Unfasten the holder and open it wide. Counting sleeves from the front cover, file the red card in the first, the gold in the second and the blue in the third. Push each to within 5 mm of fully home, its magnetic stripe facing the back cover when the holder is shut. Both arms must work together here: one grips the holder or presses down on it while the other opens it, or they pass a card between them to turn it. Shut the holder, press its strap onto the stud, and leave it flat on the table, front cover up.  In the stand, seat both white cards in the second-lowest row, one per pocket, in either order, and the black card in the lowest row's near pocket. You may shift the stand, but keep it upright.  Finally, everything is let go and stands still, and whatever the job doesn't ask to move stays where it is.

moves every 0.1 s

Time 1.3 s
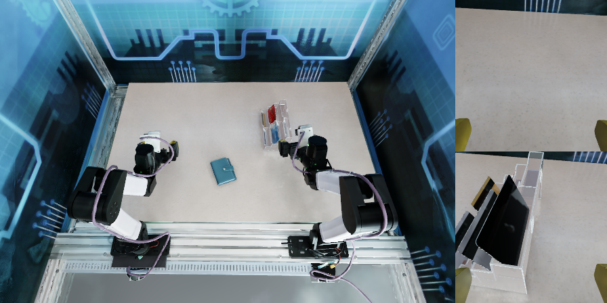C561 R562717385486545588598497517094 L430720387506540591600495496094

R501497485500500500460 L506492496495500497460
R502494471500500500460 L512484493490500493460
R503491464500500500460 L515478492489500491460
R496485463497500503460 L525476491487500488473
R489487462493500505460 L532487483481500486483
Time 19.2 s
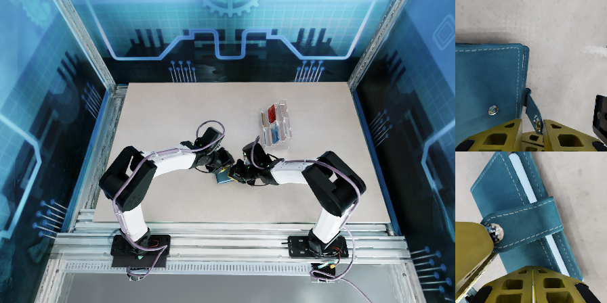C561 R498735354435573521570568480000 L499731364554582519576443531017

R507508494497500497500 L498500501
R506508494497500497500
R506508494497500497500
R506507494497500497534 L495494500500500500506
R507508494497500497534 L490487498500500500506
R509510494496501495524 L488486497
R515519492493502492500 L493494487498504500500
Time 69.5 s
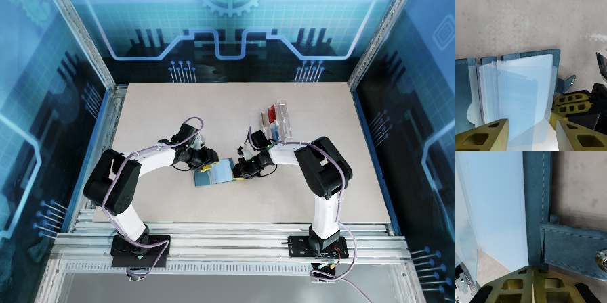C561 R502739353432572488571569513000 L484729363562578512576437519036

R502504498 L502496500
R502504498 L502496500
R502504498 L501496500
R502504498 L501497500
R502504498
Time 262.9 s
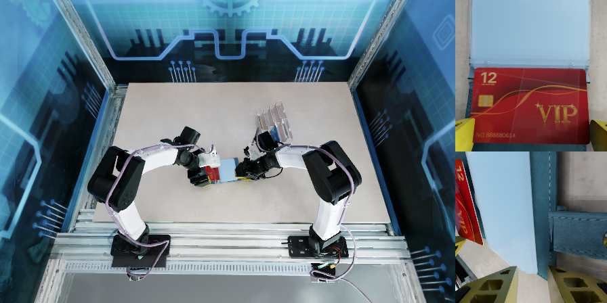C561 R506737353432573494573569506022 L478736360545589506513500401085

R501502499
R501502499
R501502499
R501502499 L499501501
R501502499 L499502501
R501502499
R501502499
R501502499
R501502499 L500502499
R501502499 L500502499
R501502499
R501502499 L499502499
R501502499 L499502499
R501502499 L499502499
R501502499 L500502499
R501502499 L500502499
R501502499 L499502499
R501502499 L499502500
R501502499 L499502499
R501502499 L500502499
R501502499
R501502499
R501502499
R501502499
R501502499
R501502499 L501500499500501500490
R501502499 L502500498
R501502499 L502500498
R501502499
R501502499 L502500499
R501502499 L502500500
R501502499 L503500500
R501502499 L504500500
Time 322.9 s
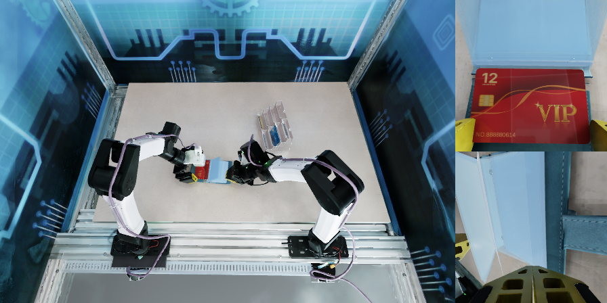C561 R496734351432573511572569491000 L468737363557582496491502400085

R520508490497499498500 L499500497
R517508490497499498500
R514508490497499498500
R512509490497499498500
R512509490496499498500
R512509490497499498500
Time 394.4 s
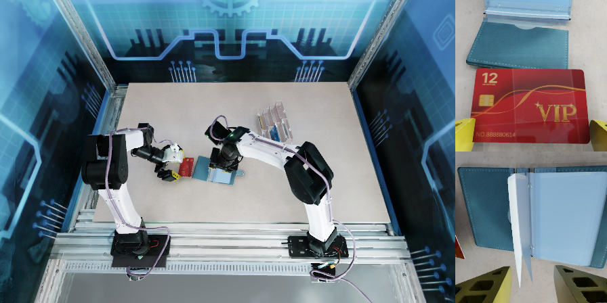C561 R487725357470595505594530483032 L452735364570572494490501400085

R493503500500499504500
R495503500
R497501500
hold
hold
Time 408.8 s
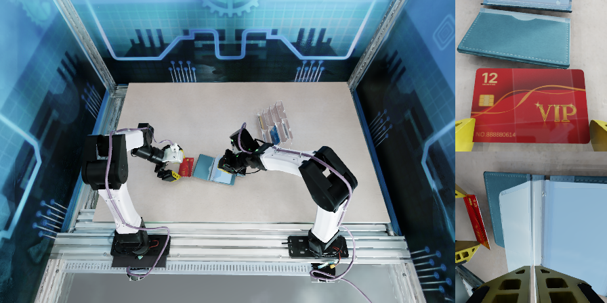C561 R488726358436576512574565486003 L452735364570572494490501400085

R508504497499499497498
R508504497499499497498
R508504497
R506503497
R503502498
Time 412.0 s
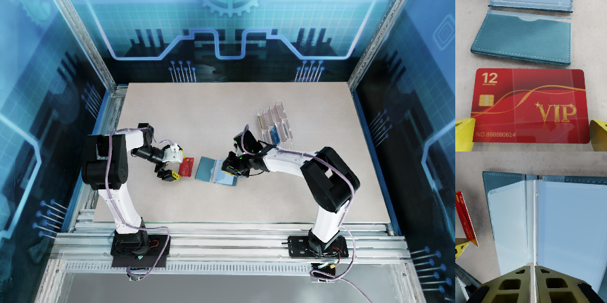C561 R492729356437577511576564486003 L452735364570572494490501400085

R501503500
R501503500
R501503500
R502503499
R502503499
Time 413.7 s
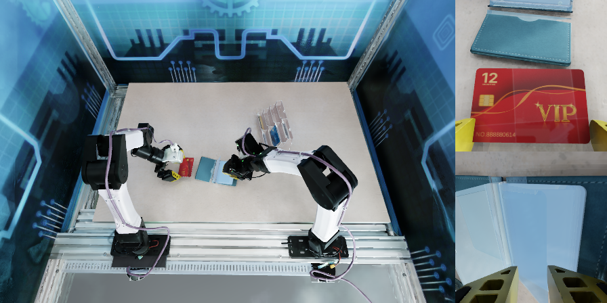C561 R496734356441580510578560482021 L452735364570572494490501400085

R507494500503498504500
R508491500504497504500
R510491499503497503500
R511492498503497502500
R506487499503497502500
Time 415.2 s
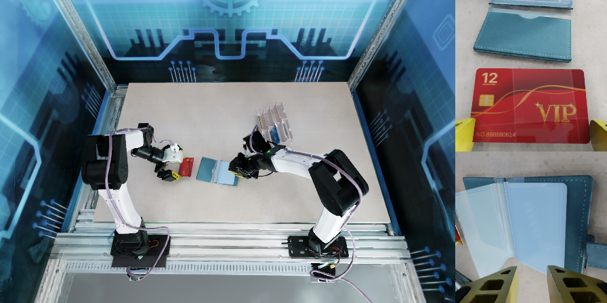C561 R500729356440579511577561482021 L452735364570572494490501400085

R494488502503498503500
R496495499
R497499499
R498500499
R498501499
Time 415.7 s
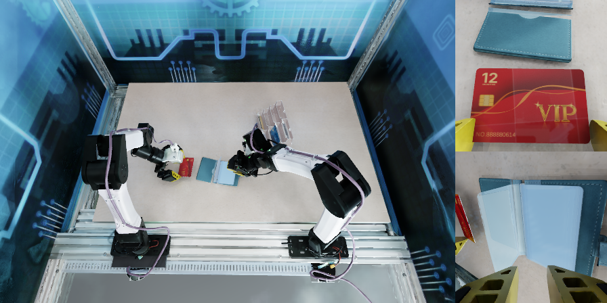C561 R499726356438577512576563484021 L452735364570572494490501400085

R499501499
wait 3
R494497500499499496500
R489493500499498492500
R485491501498498488500
R489499501497500484500
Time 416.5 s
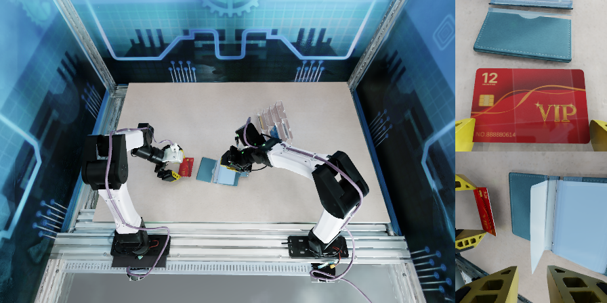C561 R492718357438577511577563490021 L452735364570572494490501400085

R498515498494502482500
R505524496493503483500
R510527497494504485500
R508525499495504487500
R504521501496504488500
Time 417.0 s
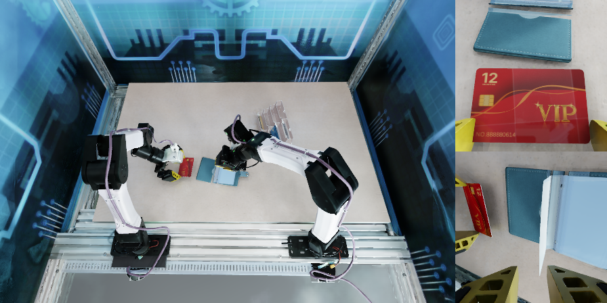C561 R489719356447584508584554490021 L452735364570572494490501400085

R502518502497504489500
R504518501497504491500
R508518501497504492500
R510518501496505493500
R509518501497504493500
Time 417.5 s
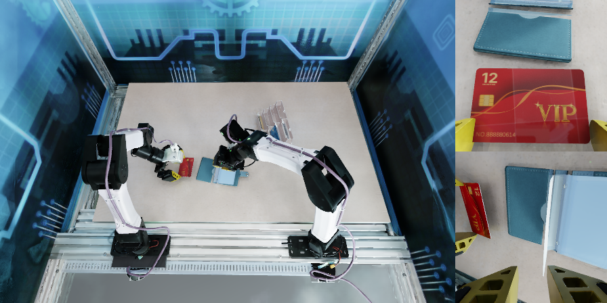C561 R488719356450586508586551490021 L452735364570572494490501400085

R508517502497504494500
R507514502497504495500
R505508501498503497500
R503503502
R501500502
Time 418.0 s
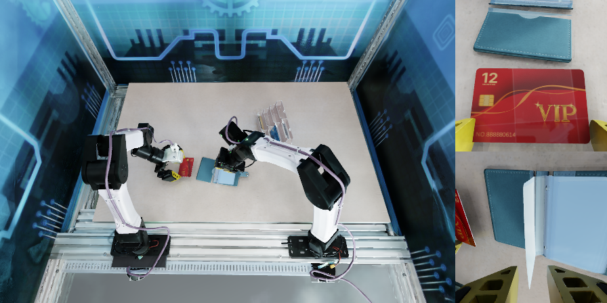C561 R490723356454589507588546485021 L452735364570572494490501400085

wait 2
R498503501
R496506501
R495509501
R494508502
R493505503
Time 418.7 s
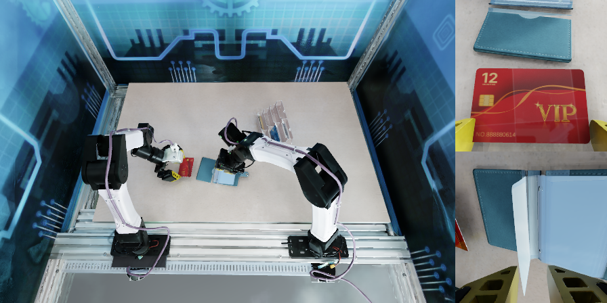C561 R490726356456590505588544484021 L452735364570572494490501400085

R491505503503499502500
R490505504503499502500
R489505503503499502500
R490503502502499502500
R491503502502499502500
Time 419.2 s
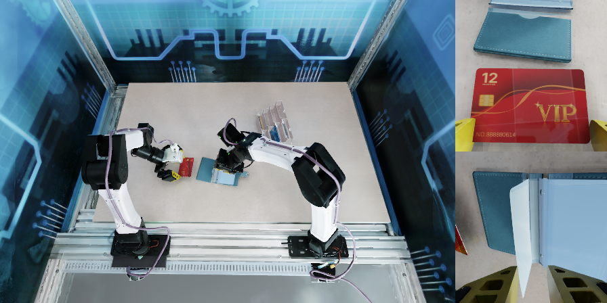C561 R489727357456590506588544484021 L452735364570572494490501400085

R493503501502499502500
R494504501
R494504501
R494504500
R496504499
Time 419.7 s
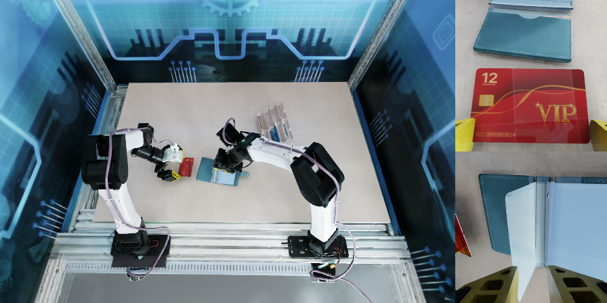C561 R487728358455589507588546485022 L452735364570572494490501400085

R498503498
hold
hold
R502501498
R502501498
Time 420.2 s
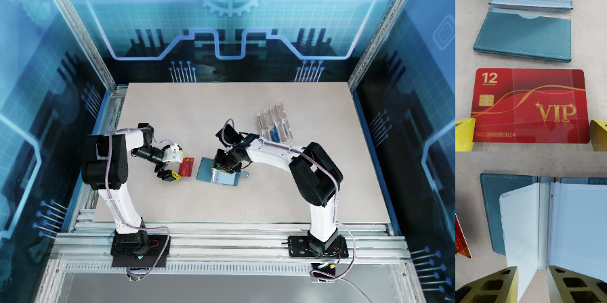C561 R487728358454589507587546485022 L452735364570572494490501400085

R502500498
R501499499
R501498499
R501498499
R501498500
R500498500
R500497500
R500497500
R500497500
R500497500
R500498500
R500497500
R500498500
R500498500500500500478
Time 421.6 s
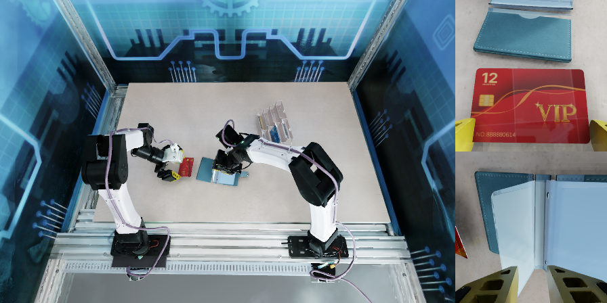C561 R487729357455589507588546485015 L452735364570572494490501400085

R500498500500500500479
R500498500500500500492
R500498500
R500498500
R500498500
R500498500
R500498500
R500498500
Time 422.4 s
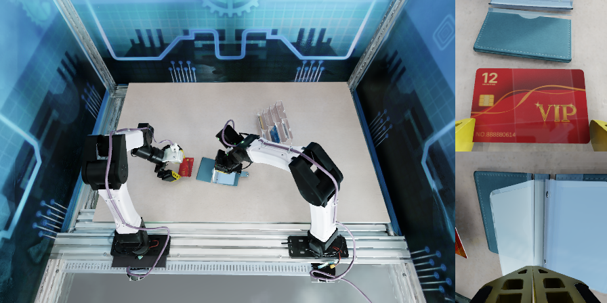C561 R487729357455589506588545485000 L452735364570572494490501400085

R499498501
R499498501
hold
R499499501
R499499501
R499498501
R499499501
R499499501
R499498501
R499498501
R499499501
R499499501
R499499501
R499499501
R500496501
R501494500
R502491500
R503490499
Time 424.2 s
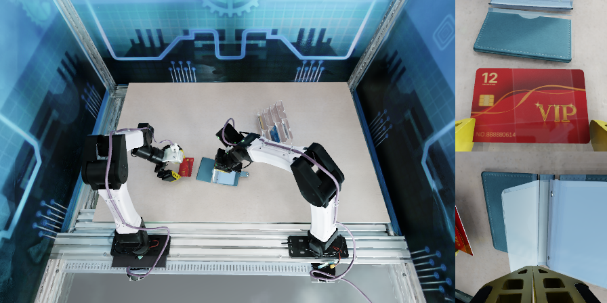C561 R487726357454589507587546485000 L452735364570572494490501400085

R503494499
R503498499
R506502499
R508503498
R510503498
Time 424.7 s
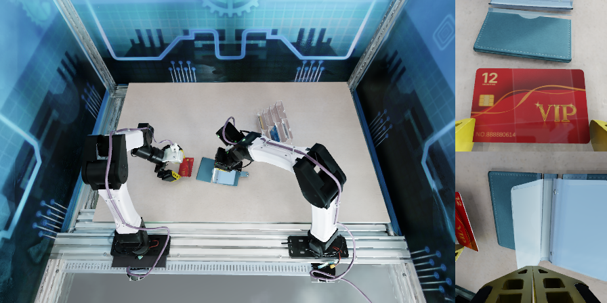C561 R487724357454588508587547486000 L452735364570572494490501400085

R511504497
R510507496
R511510496
R511513496498500498500
R511513495498500497500
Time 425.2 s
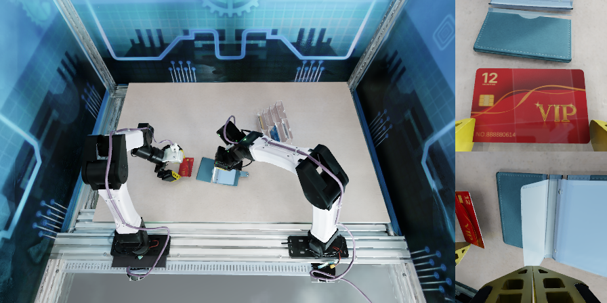C561 R487723357453588508587548486000 L452735364570572494490501400085

R511513496498500497500
R509512497
R508510498
R505506499
R502503500
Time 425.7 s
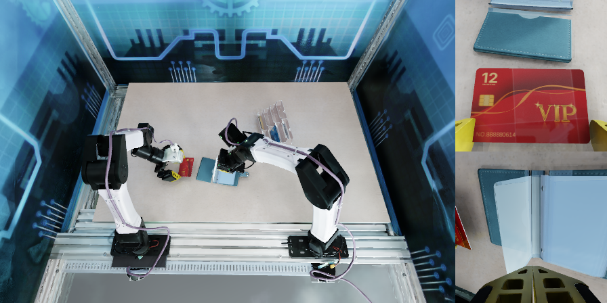C561 R490725356455589507588545485000 L452735364570572494490501400085

hold
hold
hold
hold
R495498502499500495540
R491496504498500489540
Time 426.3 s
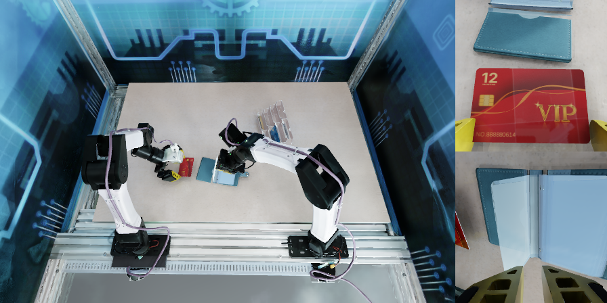C561 R490725357456590507588545485026 L452735364570572494490501400085

R487494505497500483526
R486499504496500479500
R492509494493500475500
R499514490491501472500
R506515489492502477500
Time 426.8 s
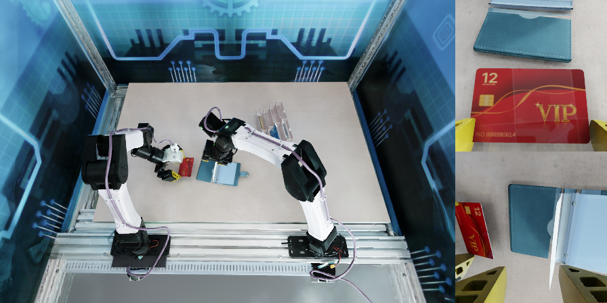C561 R481719362470595507594531488039 L452735364570572494490501400085

R510515489493503482500
R514520487494503486500
R509523491495502490500
R504526493496502492500
R502529493496501493500
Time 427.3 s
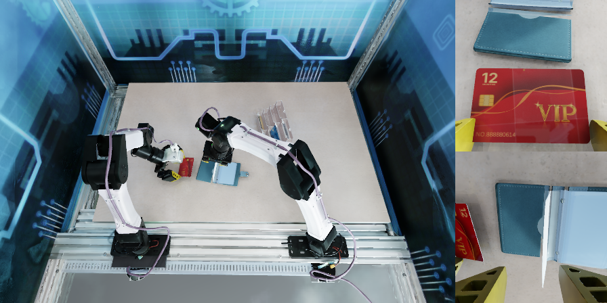C561 R483720361477597506596523486039 L452735364570572494490501400085

R502531492496501492500
R502532492496501493500
R501531493497501494500
R500531493497501494500
R499528494497501494500
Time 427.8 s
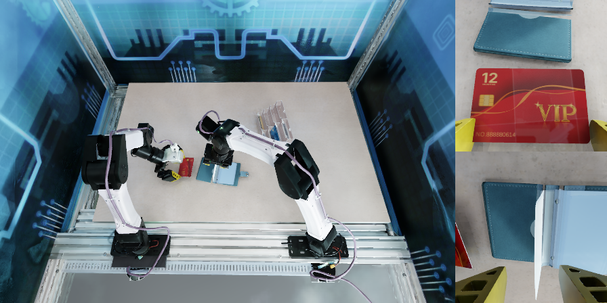C561 R483724360479598504597521485039 L452735364570572494490501400085

R498525495497501495500
R499523494497501495500
R500520494497501495500
R500520493497501495500
R501520493497501494500
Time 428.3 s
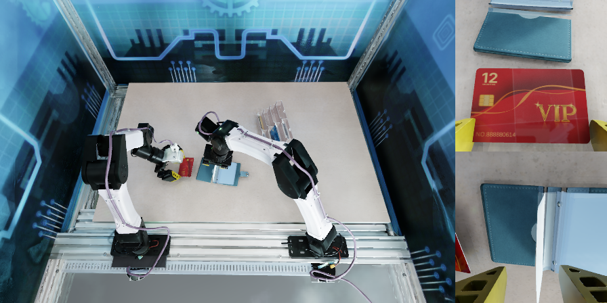C561 R483726360480598504597520485039 L452735364570572494490501400085

R501518493497501495500
R501511495498501496500
R502503498
R502499500
R501498501
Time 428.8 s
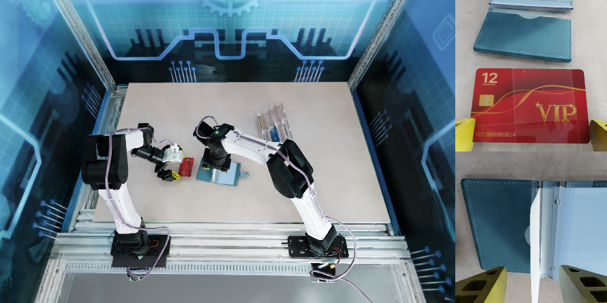C561 R483730359483599502597517484039 L452735364570572494490501400085

hold
hold
hold
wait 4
R499498501
R499498501
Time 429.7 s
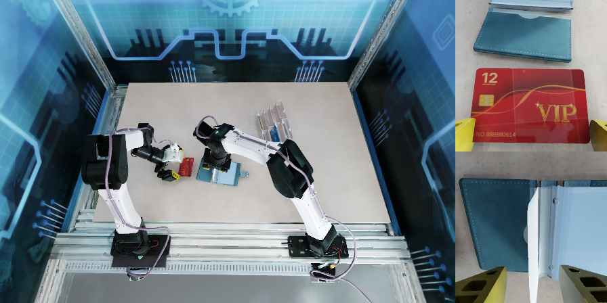C561 R483730359484599502597516484039 L452735364570572494490501400085

hold
hold
hold
R501500500500500500461
R503499500500500500461
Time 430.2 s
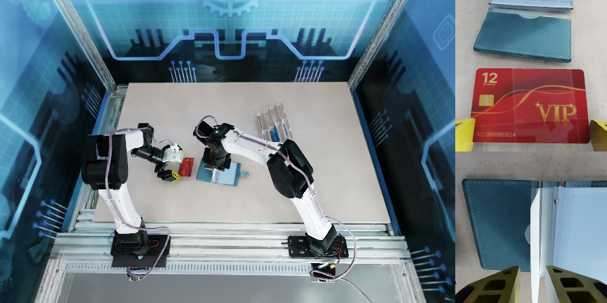C561 R483730359484599502597516484011 L452735364570572494490501400085

R503499500500500500482
R503500500
R502499500
hold
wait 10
R501497499
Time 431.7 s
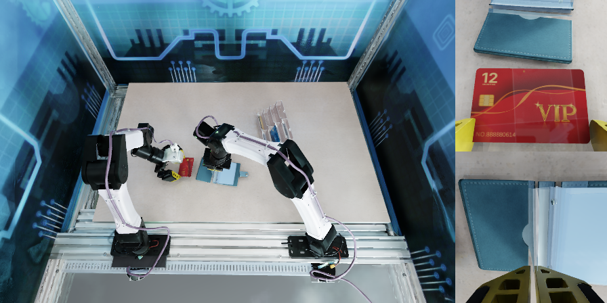C561 R483730359484599502597516484003 L452735364570572494490501400085

R502494499
R503492499
R503489498
R504488498
R506486498
R507485498
R508485498
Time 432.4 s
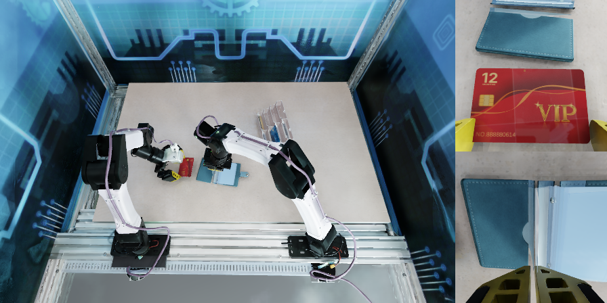C561 R484729358484599502597516484003 L452735364570572494490501400085

R509487499
R510490499
R510492499
R510493500
R507493501
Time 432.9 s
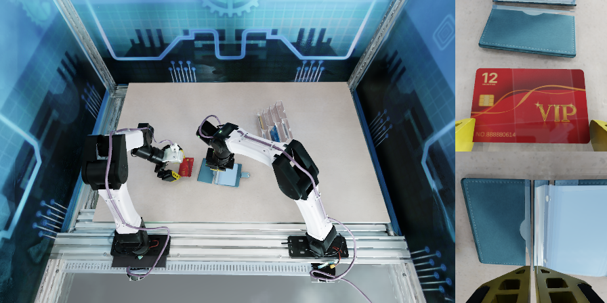C561 R486727357484599502598516485003 L452735364570572494490501400085

R506494501
R504494502
R504494502
R504495502
R504495502
R503495502
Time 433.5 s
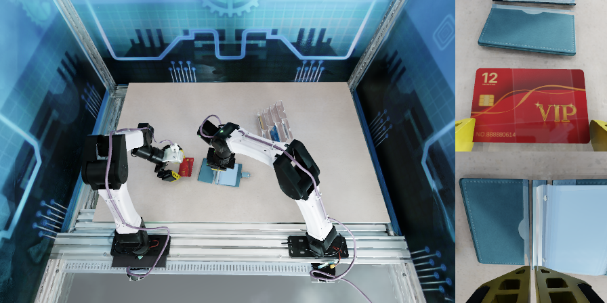C561 R487727358484599502598516485003 L452735364570572494490501400085

R503495501
R501496500
R499497500
R498497500
R497498500
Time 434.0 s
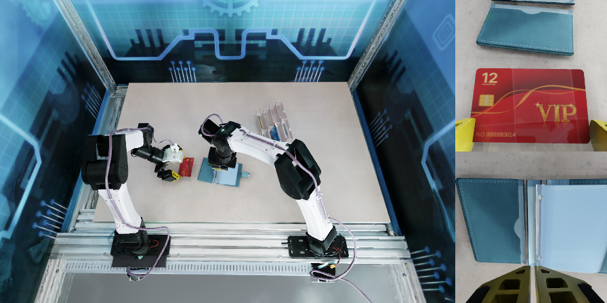C561 R488726358484599502597516484003 L452735364570572494490501400085

R498498500
R498498500
R498498500
R498499500
R498499500
R498500500
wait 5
R500500501501500505498
R502500501502500509498
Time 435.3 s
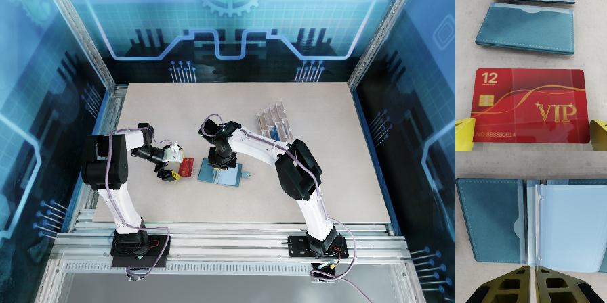C561 R488726357484599502597516484003 L452735364570572494490501400085

R503501499502500512498
R501499503503500515498
R497500507504500517498
R494500507504499517498
R493500507504499517498
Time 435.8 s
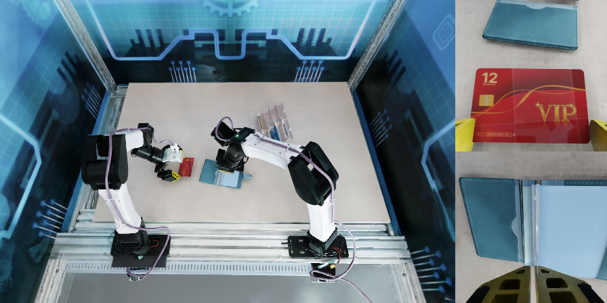C561 R492727356471596504594529483003 L452735364570572494490501400085

R493500507504498518498
R493500507504498518498
R493500506504498518498
R493500506504498518498
R493500506505499518498
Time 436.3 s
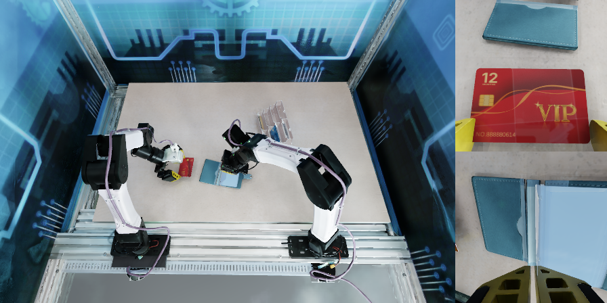C561 R493727355455589506588545484003 L452735364570572494490501400085

R494501506505499519498
R494501506505499519498
R494501506504498520498
R494501506504498519498
R494500506504498515498
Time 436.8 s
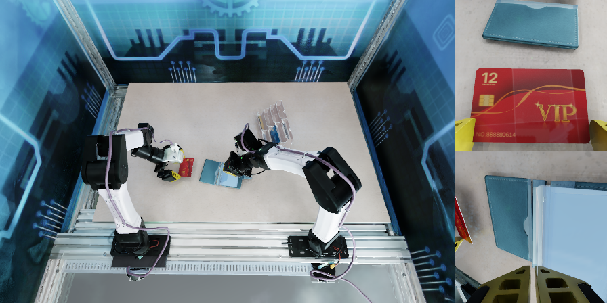C561 R494728355439579509577561485003 L452735364570572494490501400085

R494499506503499510498
R497499505503499506498
R499499505503499505498
R500501504502499505498
R501503504502499504498
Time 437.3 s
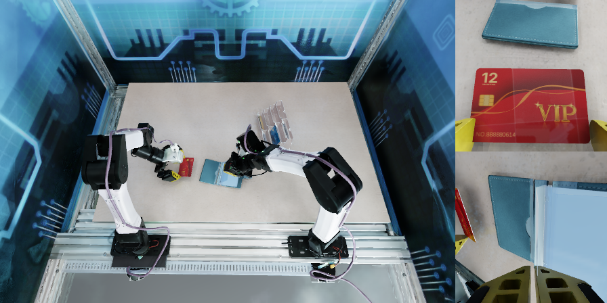C561 R494729356436576509575565486003 L452735364570572494490501400085

R500503504502499504498
R500502504503500503498
R500502504502500503498
R500502504502500503498
R500502504502500502498
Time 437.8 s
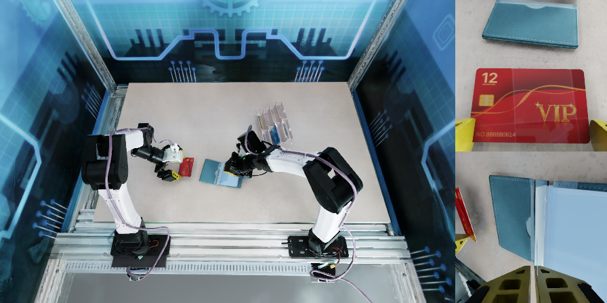C561 R494729356435575509574566486003 L452735364570572494490501400085

R500502504502500502498
R500502504
R500501503
R499501502
R499501501
